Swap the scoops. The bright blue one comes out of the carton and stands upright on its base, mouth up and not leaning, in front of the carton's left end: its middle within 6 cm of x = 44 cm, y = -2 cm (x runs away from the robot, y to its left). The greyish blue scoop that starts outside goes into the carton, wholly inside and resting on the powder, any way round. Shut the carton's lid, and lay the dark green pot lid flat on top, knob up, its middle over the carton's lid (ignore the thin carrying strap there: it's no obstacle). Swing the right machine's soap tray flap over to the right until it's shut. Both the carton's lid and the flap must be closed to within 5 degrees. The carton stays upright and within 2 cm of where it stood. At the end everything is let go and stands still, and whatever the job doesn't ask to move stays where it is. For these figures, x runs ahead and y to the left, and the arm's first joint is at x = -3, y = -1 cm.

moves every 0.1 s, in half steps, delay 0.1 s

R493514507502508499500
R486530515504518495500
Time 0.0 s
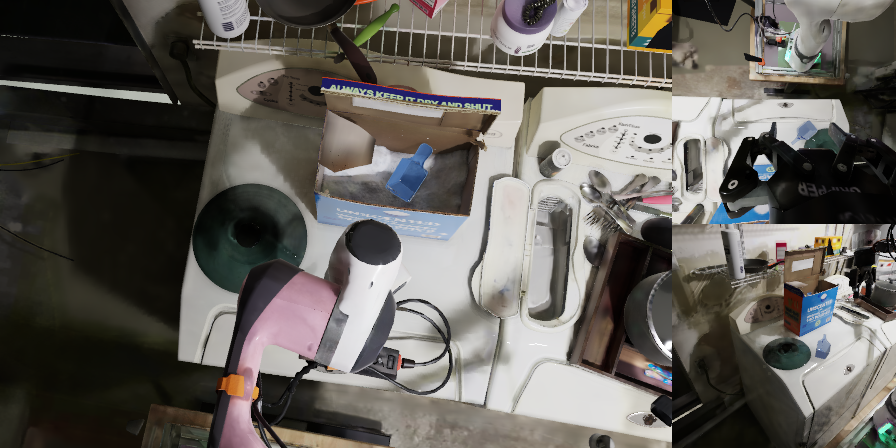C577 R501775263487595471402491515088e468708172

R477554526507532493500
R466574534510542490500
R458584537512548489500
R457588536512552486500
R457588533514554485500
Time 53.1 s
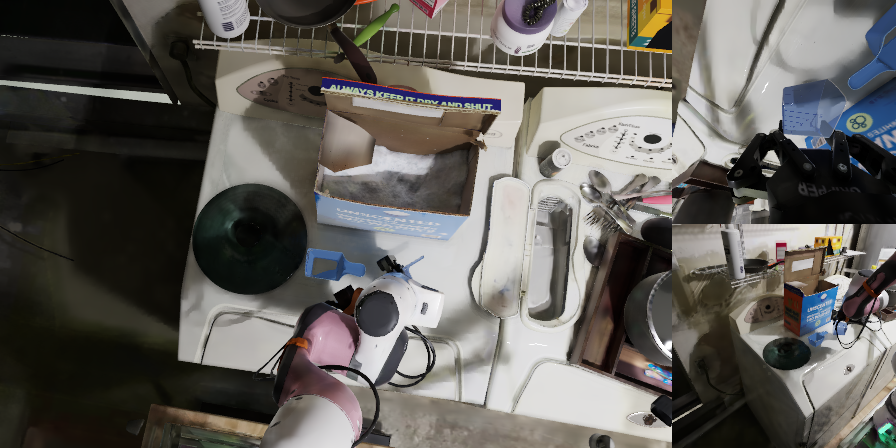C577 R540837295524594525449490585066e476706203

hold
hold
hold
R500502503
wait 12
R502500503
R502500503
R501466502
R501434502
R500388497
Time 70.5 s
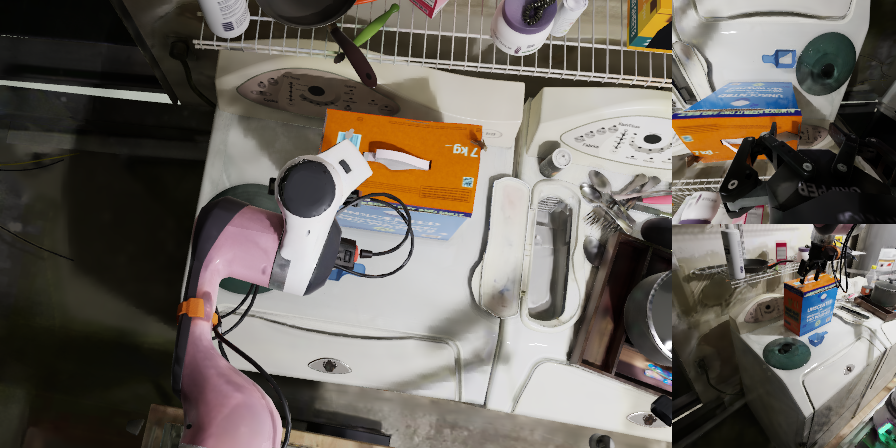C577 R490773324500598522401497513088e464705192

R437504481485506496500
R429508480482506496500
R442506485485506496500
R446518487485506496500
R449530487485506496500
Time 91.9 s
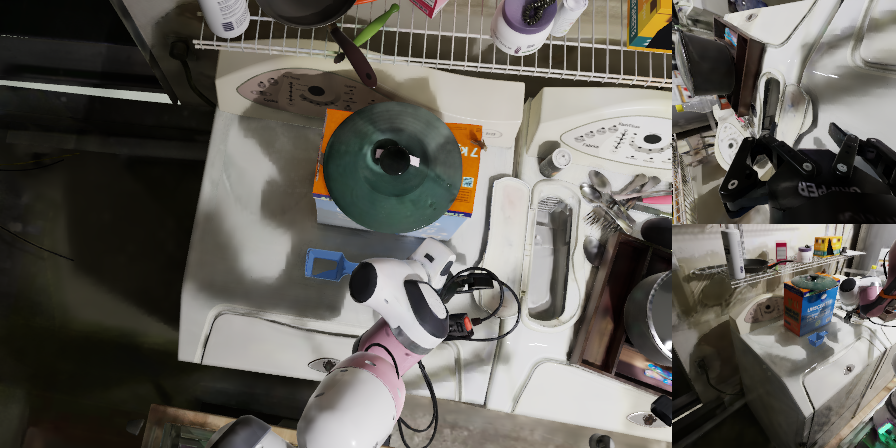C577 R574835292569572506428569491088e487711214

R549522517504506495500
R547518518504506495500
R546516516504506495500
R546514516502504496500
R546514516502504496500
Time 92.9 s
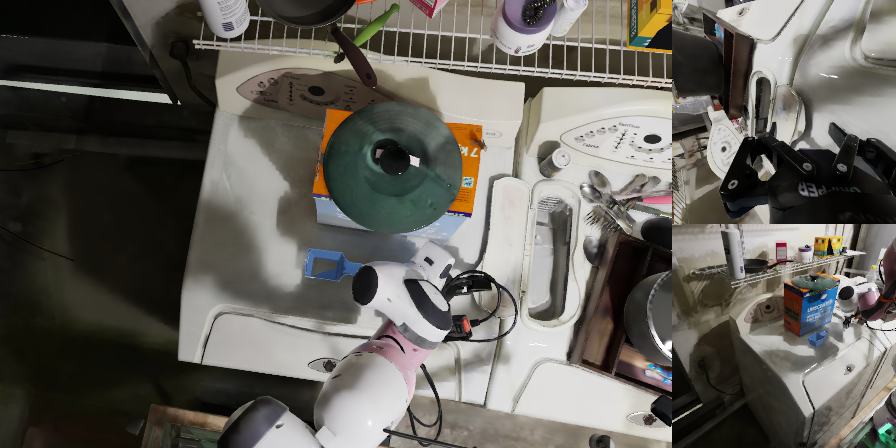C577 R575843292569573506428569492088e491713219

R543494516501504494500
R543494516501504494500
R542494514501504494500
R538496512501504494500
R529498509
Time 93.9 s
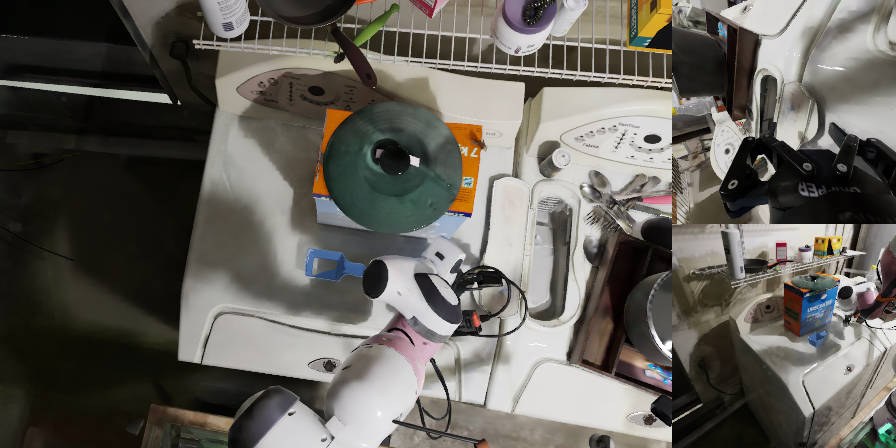C577 R581843294570571505429571493088e494715221

R495496496
R493496497
R493496497
R493496497
R495496496
R497496495
R497496495
R497496495
R497496495
R498498497
hold
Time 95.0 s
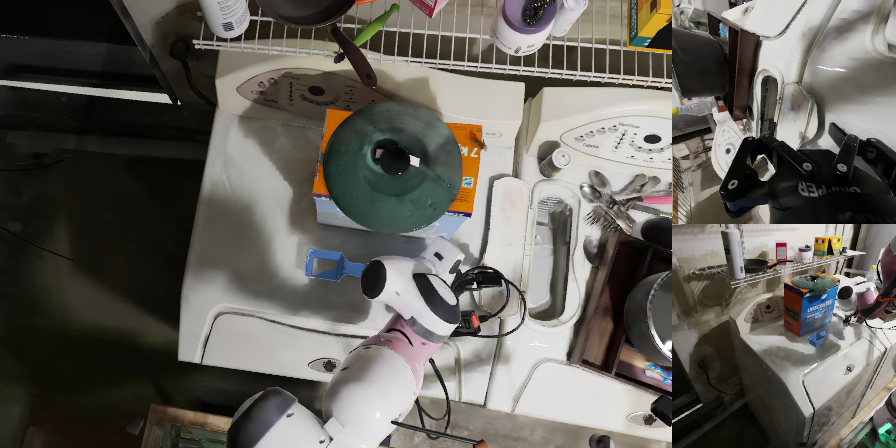C577 R580843294571571505430571493088e494715221

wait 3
R516502501
R530504501
R544506500
R557508504
R547510508
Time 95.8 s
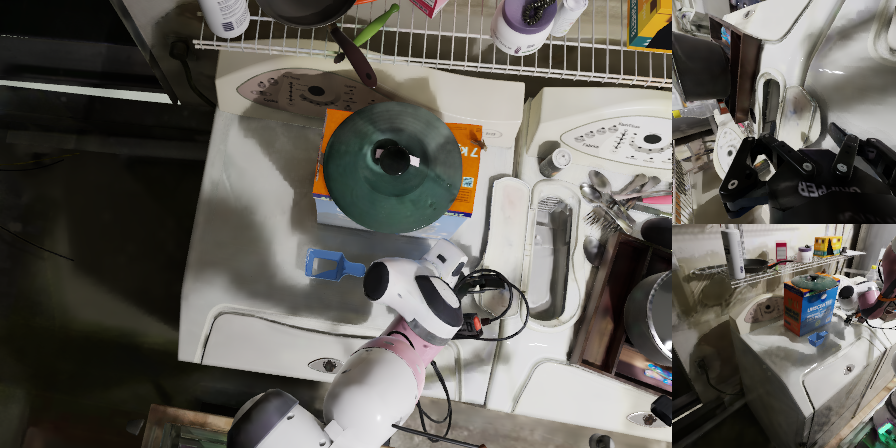C577 R583842292571570504430571495088e494715220

R534514513
R520518518500494503500
R518516519500494503500
R520494518500494503500
R522474517500494503500
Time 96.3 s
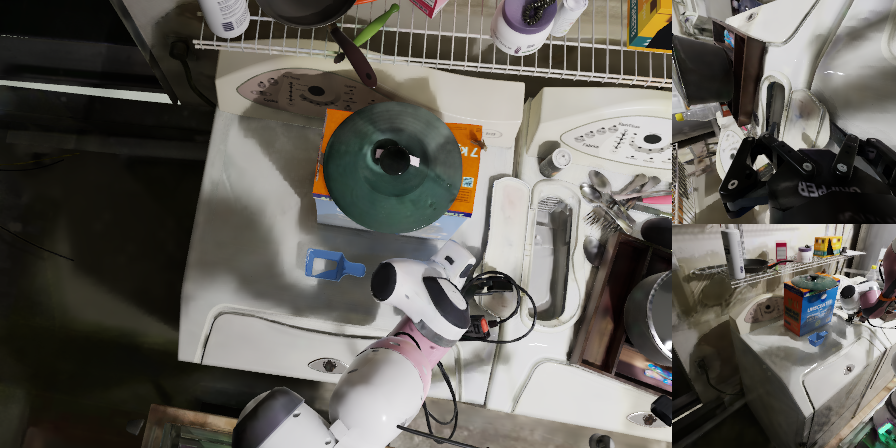C577 R586842292572570503430572495088e495715220

R531450512
R541428510
R561406506
R577394501
R591400497
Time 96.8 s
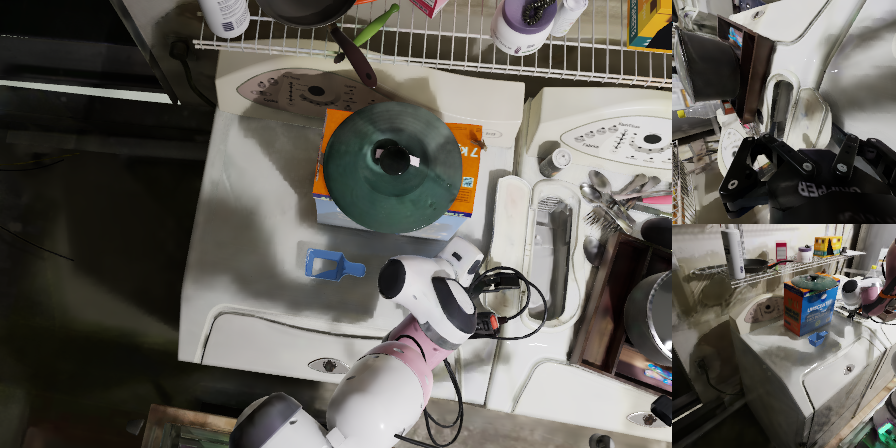C577 R591833292571570504430571494088e494714218

R595418491
R596446490
R598466489
R574486497
R579508500501496504500
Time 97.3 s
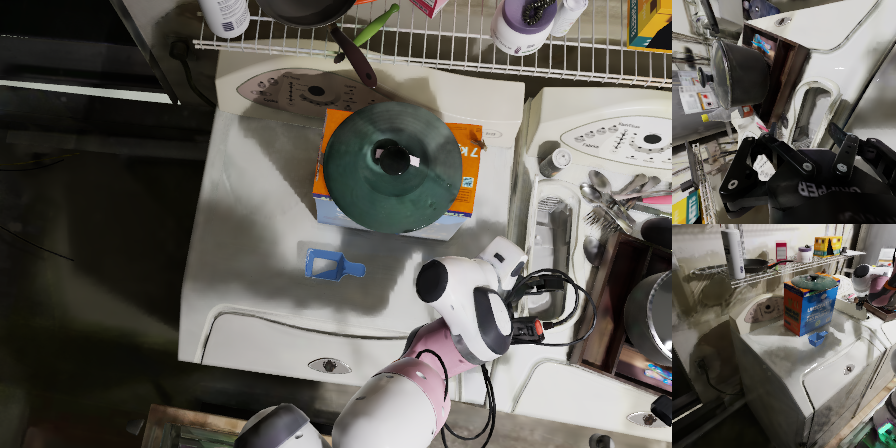C577 R605821289572569504431572494088e495713215

R583524502501496504500
R571526506502496506500
R575542505502498506500
R578556506502496506500
R561550510
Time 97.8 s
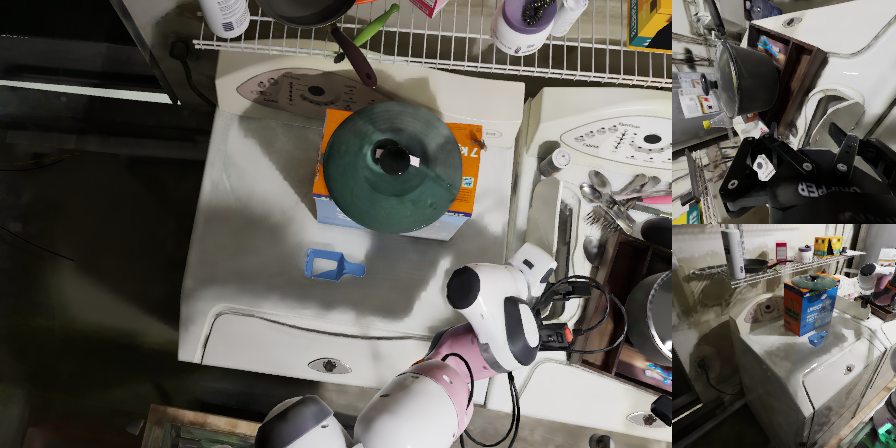C577 R617822286572569503431572494088e501717217

R555558512
R546558514
R540554515
R533552516
R528548515
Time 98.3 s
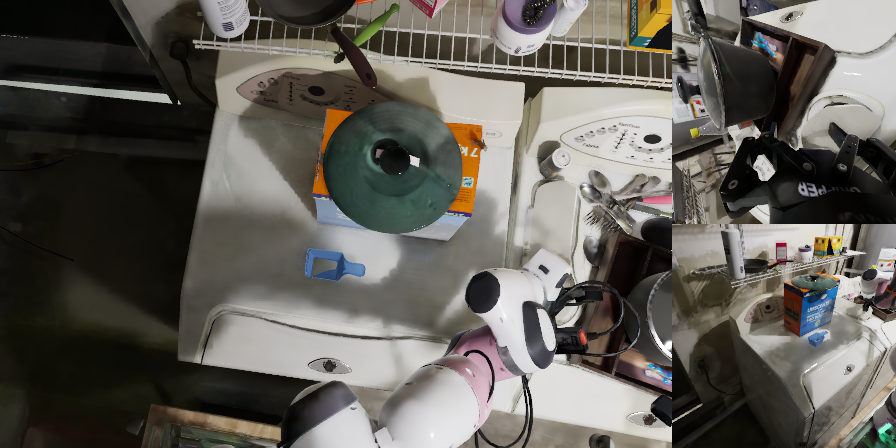C577 R625831285570571503429570494088e508722221

R522544514
R518532514
R513528515
R509526516
R509522516
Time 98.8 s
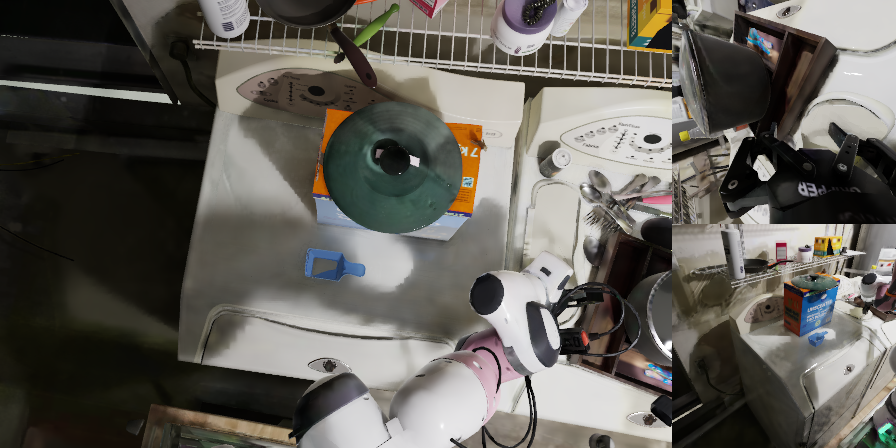C577 R627836285570571503429570493088e511726224

R506522515
R506522515
R506522515
R506524515
R506520515
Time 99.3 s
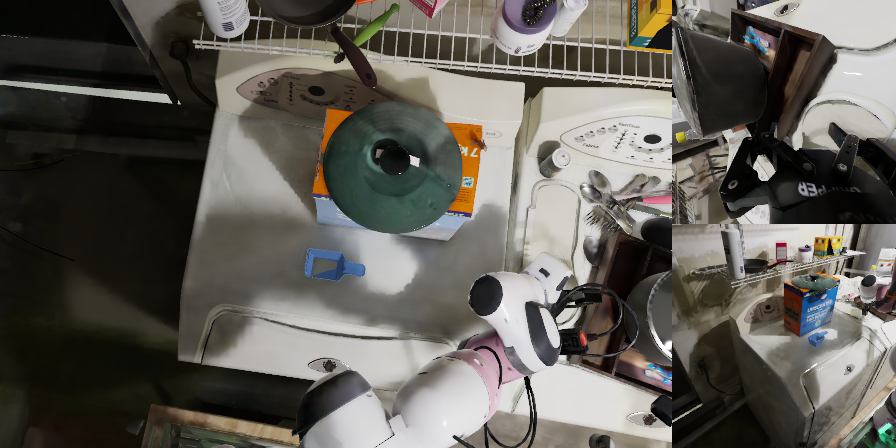C577 R627839285570571503429570493088e512727224

R506516515
R506512515
R504510517
R505508514
R503508510
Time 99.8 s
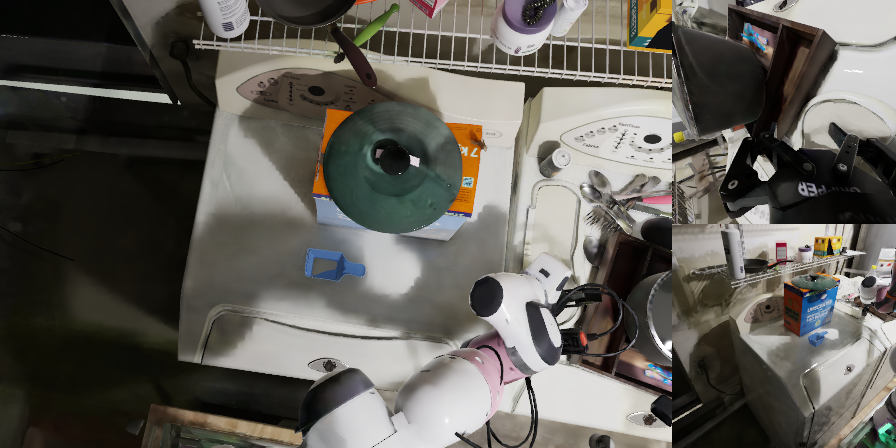C577 R628840286570571505429571494088e513728225

R500508507
R500508503
R497508500
R496508498
R496508498
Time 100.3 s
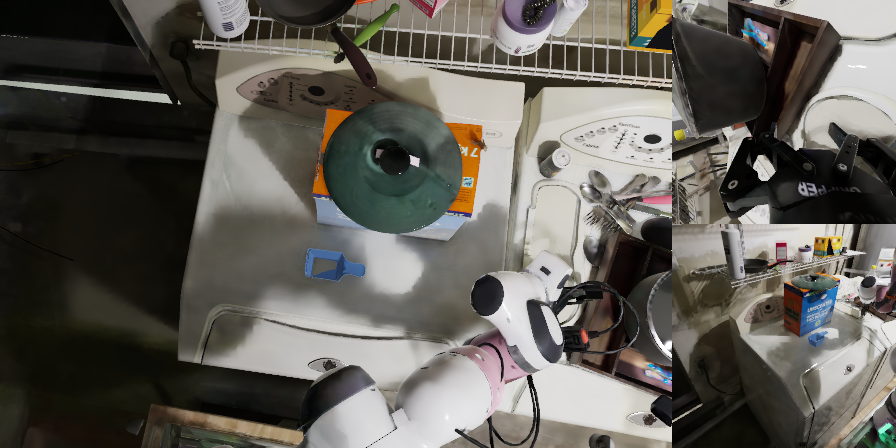C577 R628840287571571506430571494088e512727225

R488484497
R479458495
R465420493
R452382488
R444366481
R437368471
R446406465492504503500
R453446462491504504500
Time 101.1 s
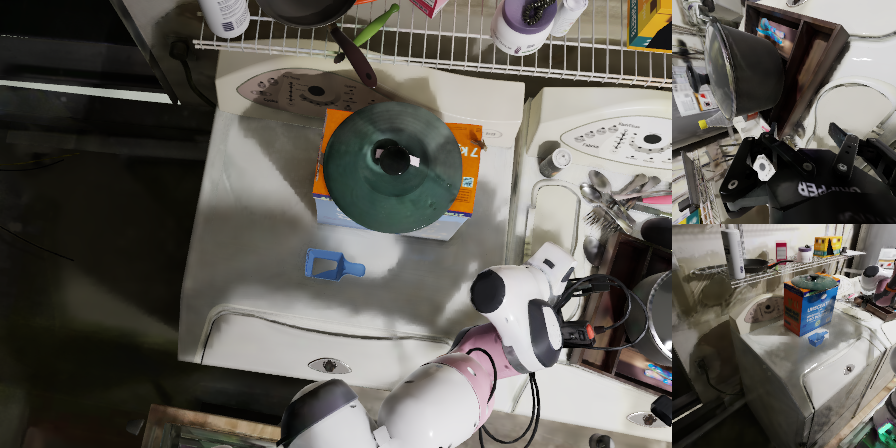C577 R625821290572569509431572495088e507721221

R463476465491504504500
R470492468491504504500
R475492471491504504500
R479488473492504503500
R480484480494502502500
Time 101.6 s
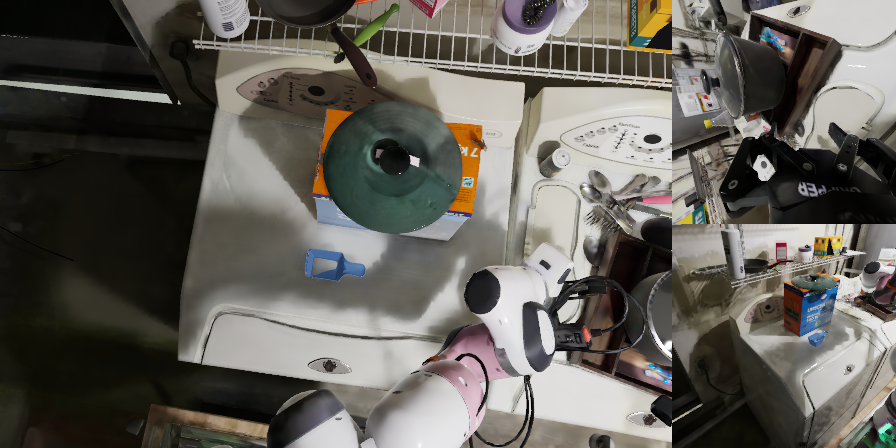C577 R622820288571570507430571495088e503718218

R487484485
R492490489
R498496494
hold
R504504502
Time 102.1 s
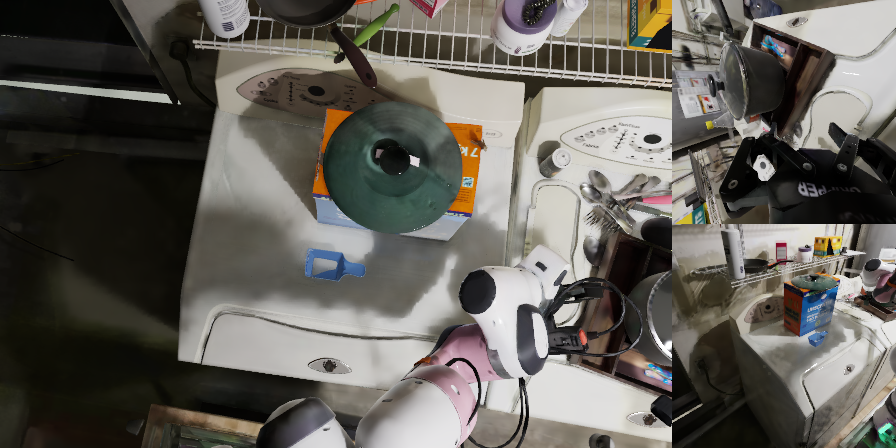C577 R619818285571571505430571494088e500716216

R505504504
R505504507
R505504507
R506504505
R506504505
R506504505
R506504505
R506502505
R506500505
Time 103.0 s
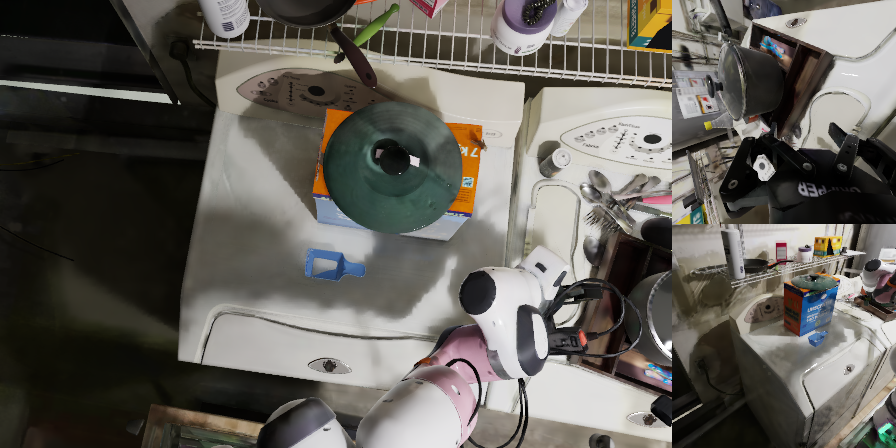C577 R619818285570571505429570493088e501716216

R506498505
R505498504
hold
hold
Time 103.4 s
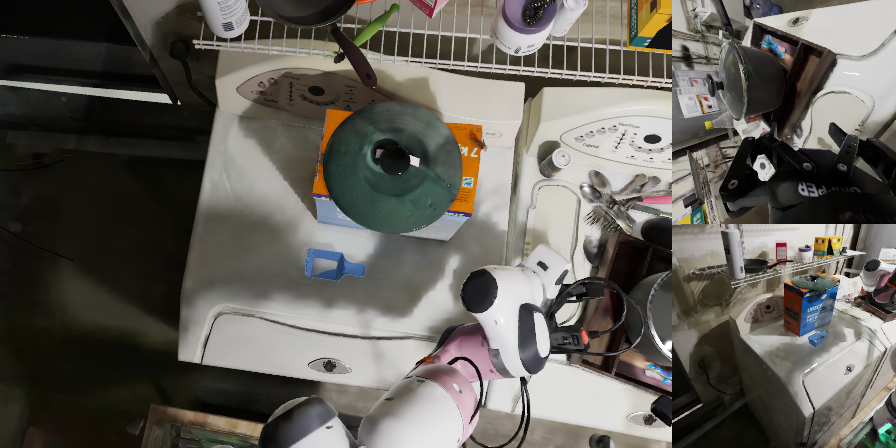C577 R620818286571571505430571494088e501716216

done
